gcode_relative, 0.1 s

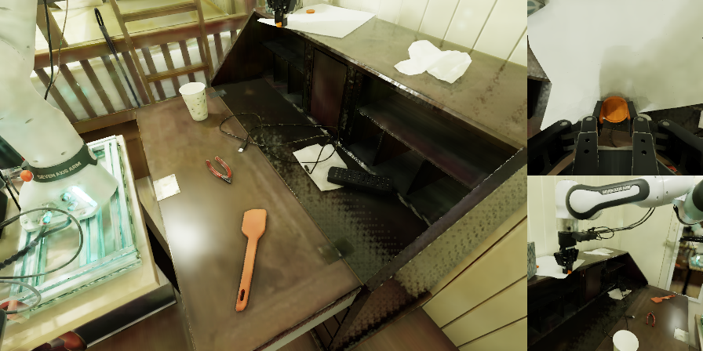R 698 194 274, 0 0 -100, 17 -98 0, 30. Camera 230 -622 534, 28 64 -72, 89 -46 -7

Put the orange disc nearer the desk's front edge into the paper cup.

G91 G1 X-0.6 Y1.3 Z6.5 A0.0 B0.0 C0.0 S0.0
